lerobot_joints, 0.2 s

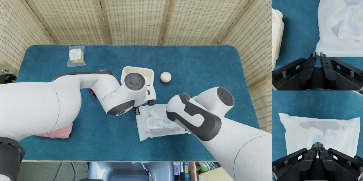R joints 7 5 -5 -149 34 149 94, 423 -208 82, -2 28 -96, -22 94 27, 1. L joints 18 30 -45 -127 39 145 -24, 478 -13 61, 3 -1 -100, -97 -23 -2, 12. Camera 247 -19 860, 37 1 -93, 5 -100 1
{"right_j1.pos": 7.3, "right_j2.pos": 4.7, "right_j3.pos": -5.3, "right_j4.pos": -149.5, "right_j5.pos": 33.5, "right_j6.pos": 149.2, "right_j7.pos": 94.4, "right_grip.pos": 2, "left_j1.pos": 17.9, "left_j2.pos": 30.3, "left_j3.pos": -44.8, "left_j4.pos": -127.4, "left_j5.pos": 38.6, "left_j6.pos": 145.3, "left_j7.pos": -23.8, "left_grip.pos": 14}

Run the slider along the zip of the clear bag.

{"right_j1.pos": 7.4, "right_j2.pos": 7.3, "right_j3.pos": -5.1, "right_j4.pos": -149.1, "right_j5.pos": 33.8, "right_j6.pos": 149.2, "right_j7.pos": 94.4, "right_grip.pos": 0, "left_j1.pos": 17.5, "left_j2.pos": 32.8, "left_j3.pos": -44.5, "left_j4.pos": -124.4, "left_j5.pos": 37.7, "left_j6.pos": 142.8, "left_j7.pos": -21.6, "left_grip.pos": 0}
